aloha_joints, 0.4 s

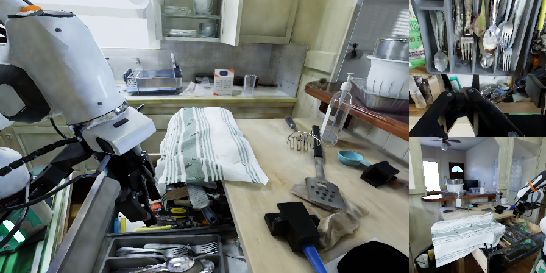R joints -23 -26 -23 -162 -5 154 -20, 319 -281 56, 28 -10 -96, 36 93 1, 60. Camera 271 -583 370, 41 79 -45, 89 -44 4
[-0.401, -0.460, -0.405, -2.820, -0.093, 2.682, -0.356, 0.68]

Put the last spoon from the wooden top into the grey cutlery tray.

[-0.408, -0.436, -0.389, -2.809, -0.109, 2.671, -0.318, 0.68]
